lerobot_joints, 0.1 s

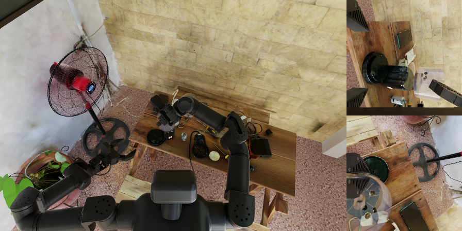R joints -94 -16 78 -74 -128 69 -43, 522 70 229, 29 31 -91, 71 -70 -1, 6. L joints -80 98 -115 -124 64 -8 -6, 423 247 140, 70 -58 -42, -64 -77 0, 99. Camera -98 0 1244, 55 -1 -83, 0 -100 1
{"right_j1.pos": -94.3, "right_j2.pos": -16.4, "right_j3.pos": 78.1, "right_j4.pos": -74.2, "right_j5.pos": -127.7, "right_j6.pos": 69.1, "right_j7.pos": -43.0, "right_grip.pos": 6, "left_j1.pos": -80.0, "left_j2.pos": 98.1, "left_j3.pos": -114.6, "left_j4.pos": -124.3, "left_j5.pos": 63.9, "left_j6.pos": -8.5, "left_j7.pos": -6.0, "left_grip.pos": 91}

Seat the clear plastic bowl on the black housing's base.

{"right_j1.pos": -95.0, "right_j2.pos": -13.4, "right_j3.pos": 78.4, "right_j4.pos": -72.6, "right_j5.pos": -127.9, "right_j6.pos": 68.8, "right_j7.pos": -43.3, "right_grip.pos": 0, "left_j1.pos": -80.0, "left_j2.pos": 98.1, "left_j3.pos": -114.6, "left_j4.pos": -124.3, "left_j5.pos": 63.9, "left_j6.pos": -8.5, "left_j7.pos": -6.0, "left_grip.pos": 91}
